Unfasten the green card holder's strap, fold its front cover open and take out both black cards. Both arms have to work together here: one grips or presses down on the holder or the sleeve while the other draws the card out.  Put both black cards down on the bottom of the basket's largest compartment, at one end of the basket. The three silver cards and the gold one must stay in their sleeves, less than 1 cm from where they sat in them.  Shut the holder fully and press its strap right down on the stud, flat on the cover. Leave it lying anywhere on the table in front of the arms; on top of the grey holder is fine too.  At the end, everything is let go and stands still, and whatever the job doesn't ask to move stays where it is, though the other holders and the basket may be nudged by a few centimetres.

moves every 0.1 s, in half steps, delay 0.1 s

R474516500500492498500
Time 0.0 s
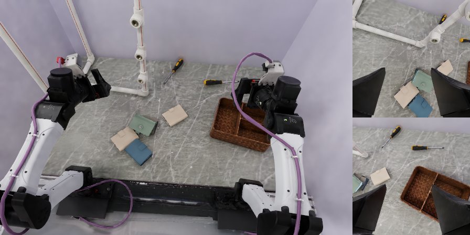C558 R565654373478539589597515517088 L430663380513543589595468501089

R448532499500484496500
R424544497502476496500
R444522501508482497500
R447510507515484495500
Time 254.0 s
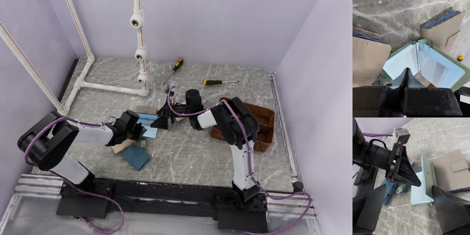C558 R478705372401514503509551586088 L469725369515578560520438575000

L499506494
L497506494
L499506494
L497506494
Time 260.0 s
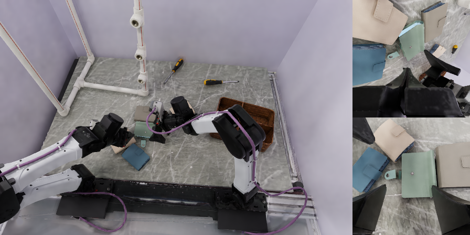C558 R476716364411545507513510599088 L459704352516579559521439576000

R520526520511494485500
R520528518509496487500
R519528514505498488500
R519528510499502490500
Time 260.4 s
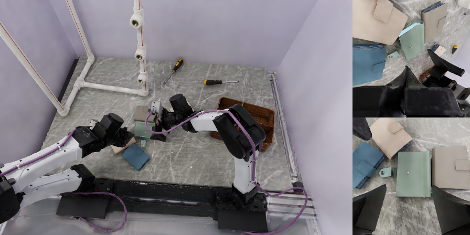C558 R476715366413548507508501600088 L459704352516579559521439576000

R517528508497502494500
R515526508495504493500
R513524507494504495500
R513524507494504495500
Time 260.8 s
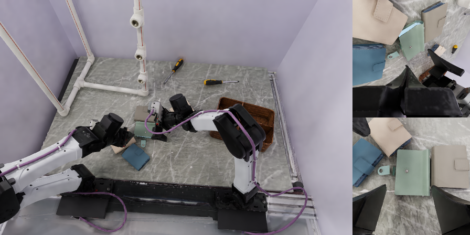C558 R477716366414550507507499600088 L459704352516579559521439576000

R512522505494504495500
R508520503494502497500
R504510500
hold
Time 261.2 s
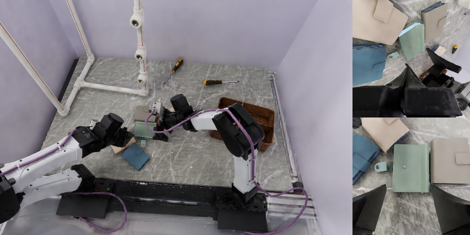C558 R479719367415552507509501600088 L459704352516579559521439576000

hold
R498496498
R498496498
R498498498
R498498498
R498498498
hold
R498498498
hold
R498508500
R498518502
R500520502
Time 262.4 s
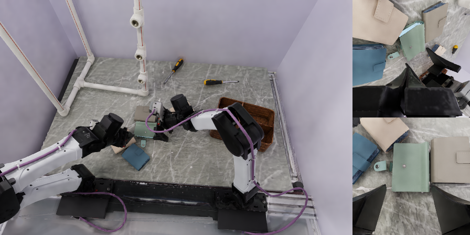C558 R479719367415552507509501600088 L459705352516579559521439576000

R498524504
R498520504
R498520504
R496520504
